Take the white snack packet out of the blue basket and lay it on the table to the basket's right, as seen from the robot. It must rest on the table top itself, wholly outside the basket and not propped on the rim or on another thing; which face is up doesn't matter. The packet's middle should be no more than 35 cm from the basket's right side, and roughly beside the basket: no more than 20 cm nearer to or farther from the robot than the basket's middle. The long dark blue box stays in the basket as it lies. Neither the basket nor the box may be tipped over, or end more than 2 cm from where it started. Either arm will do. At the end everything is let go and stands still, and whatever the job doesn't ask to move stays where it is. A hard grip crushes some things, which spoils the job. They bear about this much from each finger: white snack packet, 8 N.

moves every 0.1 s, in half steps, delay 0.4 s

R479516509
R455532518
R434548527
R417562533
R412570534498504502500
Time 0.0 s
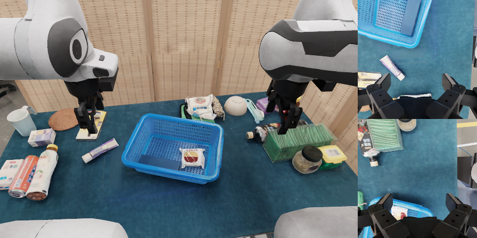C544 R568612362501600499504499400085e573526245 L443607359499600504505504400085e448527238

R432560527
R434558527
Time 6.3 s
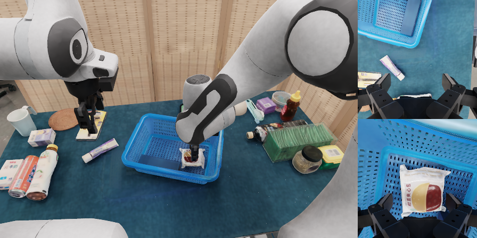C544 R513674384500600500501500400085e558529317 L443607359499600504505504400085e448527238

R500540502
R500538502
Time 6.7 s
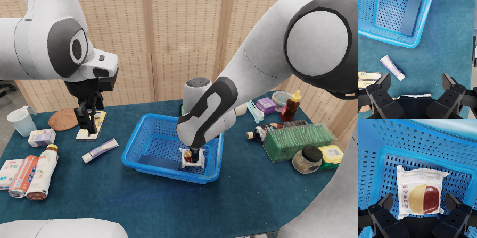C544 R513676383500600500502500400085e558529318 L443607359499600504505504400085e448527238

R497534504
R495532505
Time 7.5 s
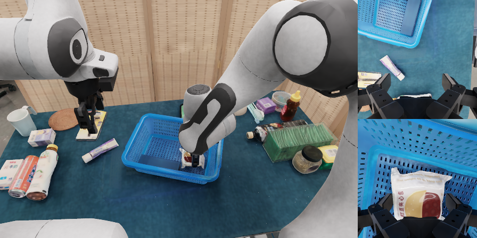C544 R514681382500600500502500400085e557531322 L443607359499600504505504400085e448527238

R497510506
R497506504
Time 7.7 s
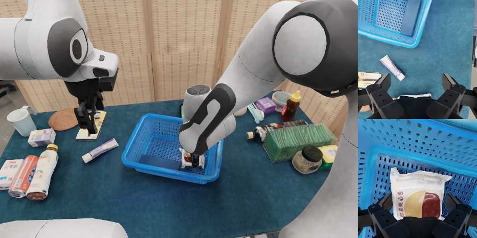C544 R514682382500600500502500400085e557532322 L443607359499600504505504400085e448527238

hold
hold
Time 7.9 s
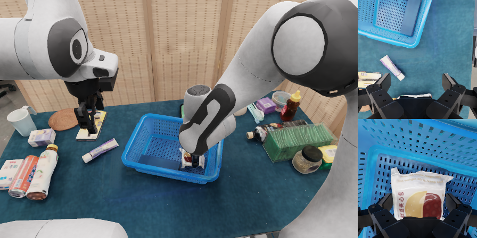C544 R514682383500600500501500400085e556532323 L443607359499600504505504400085e448527238

hold
hold
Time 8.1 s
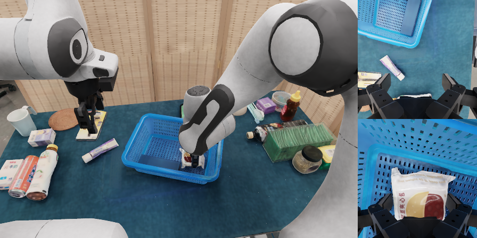C544 R513683383500600500501500400085e556533324 L443607359499600504505504400085e448527238

hold
hold
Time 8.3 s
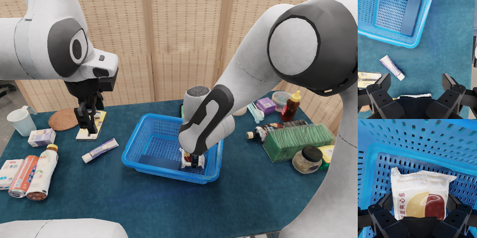C544 R513684383500600500501500400085e556533324 L443607359499600504505504400085e448527238

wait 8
R500496498500500500489
R500496498500500500489
R500496498500500500492
R503498494
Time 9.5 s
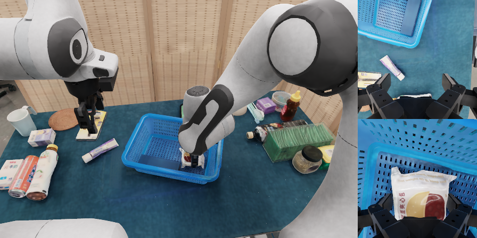C544 R513683383500600500501500400085e556533324 L443607359499600504505504400085e448527238

R503482494
R503464494
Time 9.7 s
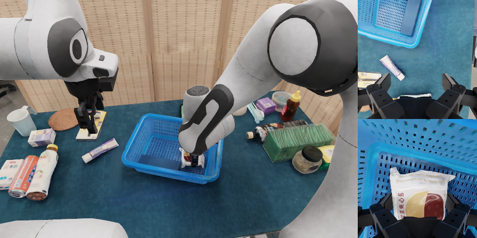C544 R513683384500600500501500400074e556533324 L443607359499600504505504400085e448527238

R503428494
R507400491
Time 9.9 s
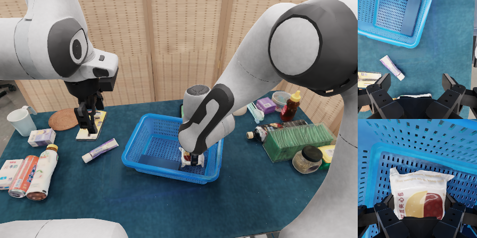C544 R513683384500600500501500400074e556532323 L443607359499600504505504400085e448527238

R514378488
R523366483
R535368479496496499500
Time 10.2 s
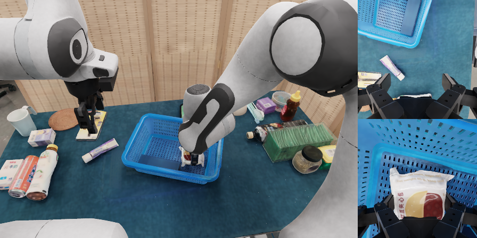C544 R513680384500600501501501400074e557531321 L443607359499600504505504400085e448527238

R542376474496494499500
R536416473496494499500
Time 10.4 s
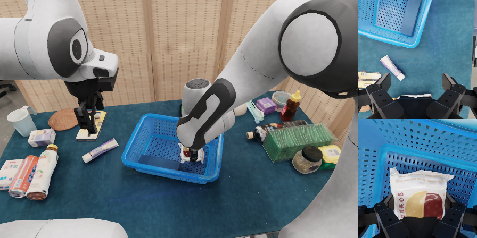C544 R512672385500600502500502400074e558528316 L443607359499600504505504400085e448527238

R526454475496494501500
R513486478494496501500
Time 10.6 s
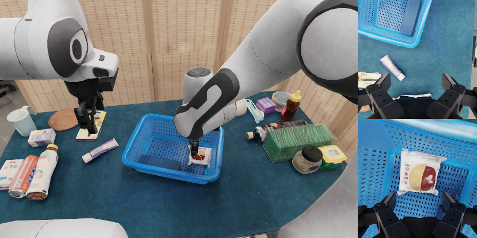C544 R514662385500600502499502400074e560524308 L443607359499600504505504400085e448527238

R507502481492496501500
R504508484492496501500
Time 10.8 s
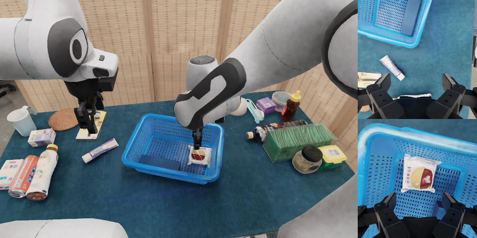C544 R516654385501600503499503400074e562521301 L443607359499600504505504400085e448527238

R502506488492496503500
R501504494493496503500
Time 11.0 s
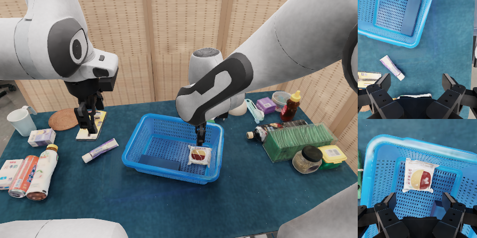C544 R518651383501600503500503400074e563520297 L443607359499600504505504400085e448527238

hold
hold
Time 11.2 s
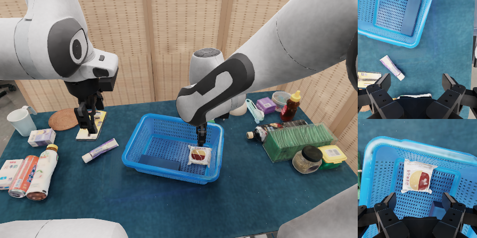C544 R518651382501600502500502400074e563520296 L443607359499600504505504400085e448527238

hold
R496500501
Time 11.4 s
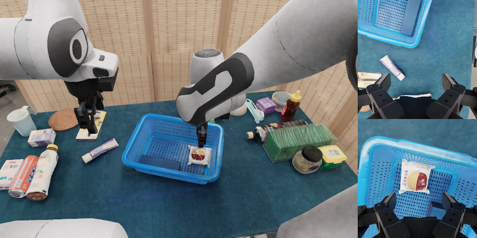C544 R518652382500600501501501400074e563520296 L443607359499600504505504400085e448527238

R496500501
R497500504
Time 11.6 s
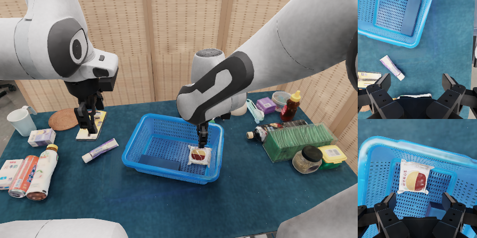C544 R519652382500600500501500400074e563520297 L443607359499600504505504400085e448527238

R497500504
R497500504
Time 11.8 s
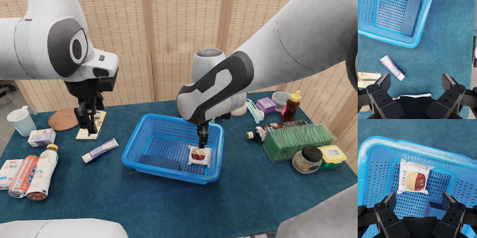C544 R518652382500600500502500400074e563520297 L443607359499600504505504400085e448527238

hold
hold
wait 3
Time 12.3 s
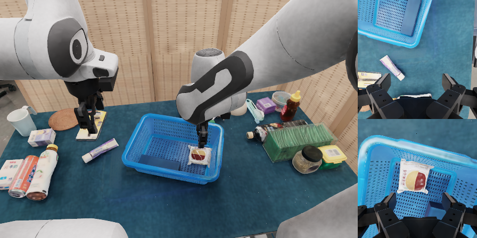C544 R518652382500600500502500400074e563520297 L443607359499600504505504400085e448527238

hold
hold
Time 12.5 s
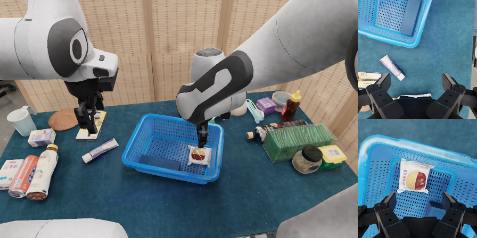C544 R518652382500600500502500400074e563520297 L443607359499600504505504400085e448527238

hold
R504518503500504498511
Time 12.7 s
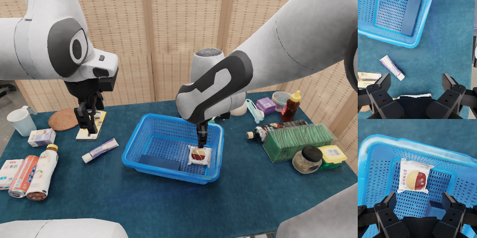C544 R518652382500600500502500400074e563520297 L443607359499600504505504400085e448527238

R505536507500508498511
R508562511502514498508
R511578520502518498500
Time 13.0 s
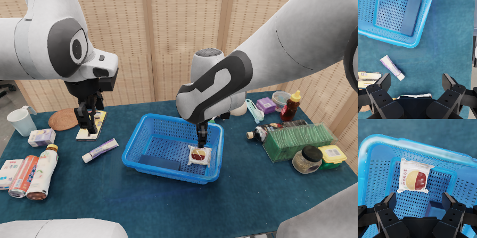C544 R518652382500600500502500400074e563520297 L443607359499600504505504400085e448527238

R511580524504518499500
R509564521504514501500
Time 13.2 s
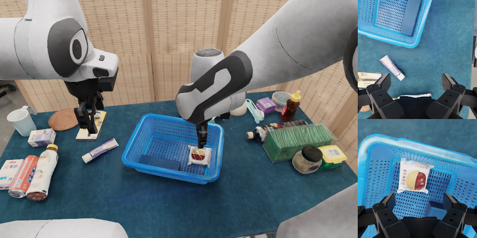C544 R518654381500600498500498400085e562521299 L443607359499600504505504400085e448527238

R505552521506512501500
R501542522508512501500
